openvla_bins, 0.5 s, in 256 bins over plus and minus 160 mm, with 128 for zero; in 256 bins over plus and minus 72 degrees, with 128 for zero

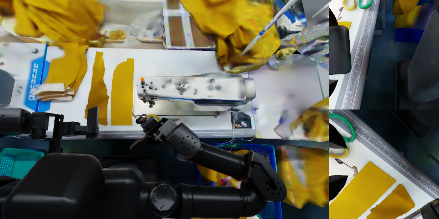R -106 75 806, -45 -1 89, -57 -77 -30, 45. L -342 107 814, 46 20 87, -89 15 43, 82. Camera 930, 7 -22 -97

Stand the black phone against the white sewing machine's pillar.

114 127 120 134 122 120 124 149 129 123 128 138 134 110
